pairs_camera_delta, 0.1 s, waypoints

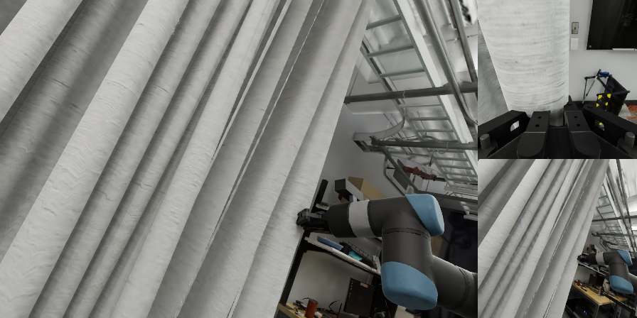R 141 165 681, -71 23 67, 69 44 58, 7. Camera 471, 40 -89 20

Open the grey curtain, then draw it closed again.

position x=-11 y=-9 z=-10 rotation rx=+0.4 ry=+0.0 rz=+0.2 grip=-7
